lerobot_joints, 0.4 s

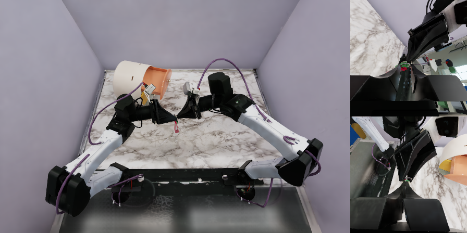R joints 38 79 74 -24 -55 -23, 207 20 300, -11 96 -27, 99 11 -2, 2. L joints -24 62 40 20 55 -51, 209 49 284, 20 -98 -3, -58 -14 80, 30. Camera -113 44 852, 49 -1 -87, -1 -100 0
{"right_j1.pos": 37.8, "right_j2.pos": 78.8, "right_j3.pos": 74.1, "right_j4.pos": -23.7, "right_j5.pos": -55.2, "right_j6.pos": -23.3, "right_grip.pos": 2, "left_j1.pos": -24.3, "left_j2.pos": 62.5, "left_j3.pos": 40.2, "left_j4.pos": 19.9, "left_j5.pos": 55.3, "left_j6.pos": -51.0, "left_grip.pos": 34}

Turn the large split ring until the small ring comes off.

{"right_j1.pos": 37.9, "right_j2.pos": 79.4, "right_j3.pos": 74.9, "right_j4.pos": -24.4, "right_j5.pos": -55.0, "right_j6.pos": -23.7, "right_grip.pos": 0, "left_j1.pos": -24.3, "left_j2.pos": 62.2, "left_j3.pos": 39.8, "left_j4.pos": 18.8, "left_j5.pos": 55.1, "left_j6.pos": -50.8, "left_grip.pos": 17}
